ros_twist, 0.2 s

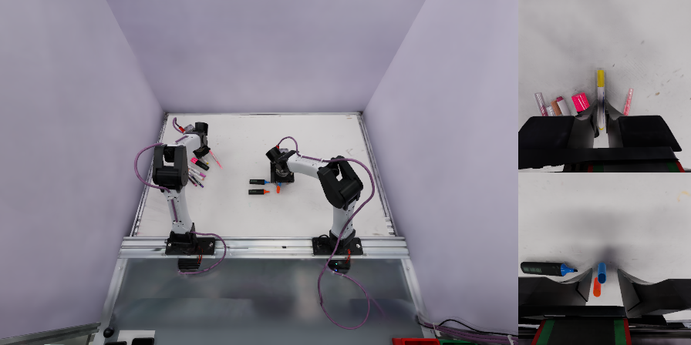R 300 -87 19, 31 -2 -95, 1 -100 3, 54. L 455 323 20, 38 38 -84, 66 -75 -3, 12. Camera -170 9 975, 48 1 -88, 0 -100 -1

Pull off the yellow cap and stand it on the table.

right_twist: {linear: {x: 0.002, y: -0.002, z: 0.124}, angular: {x: 0.35, y: -0.01, z: -0.03}}
right_gripper: {position: 0.054}
left_twist: {linear: {x: -0.012, y: -0.069, z: 0.129}, angular: {x: -0.18, y: -0.19, z: -0.63}}
left_gripper: {position: 0.000}
